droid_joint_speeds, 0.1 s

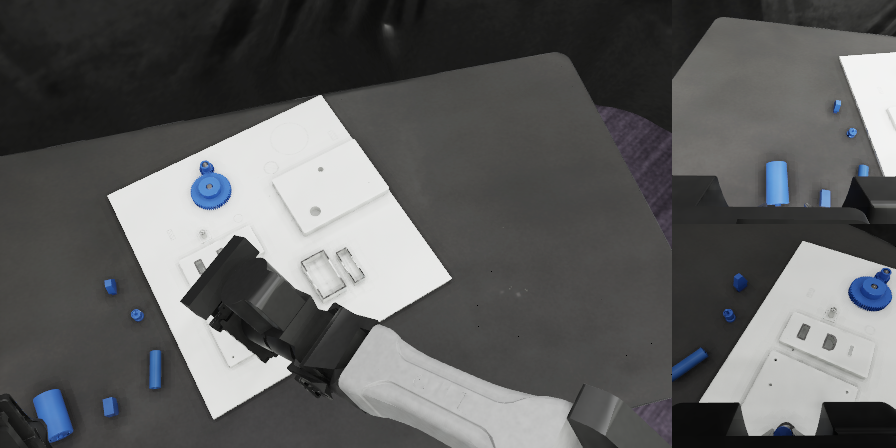R joints 38 107 70 -7 0 -1, 373 45 55, 56 45 -70, 63 -78 1, 13. L joints 11 61 44 -23 2 2, 297 303 133, 76 11 -64, 14 -99 0, 32. Camera 159 -2 780, 40 -13 -91, -29 -96 1

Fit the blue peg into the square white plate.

[0.00, 0.05, 0.06, -0.03, -0.02, 0.00, 1.00, 0.00, 0.00, 0.00, 0.00, 0.00, 0.00, 0.57]
